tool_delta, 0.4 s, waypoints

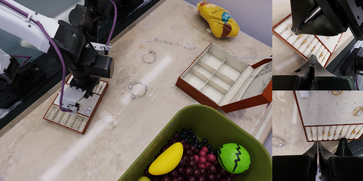R -145 568 316, -2 100 1, -93 -3 36, 1. L -197 583 363, -7 50 -86, -79 -56 -26, 0. Camera 622, 0 89 45, 100 0 0

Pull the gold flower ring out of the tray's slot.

R500500488501500499499 L511511498501499500500
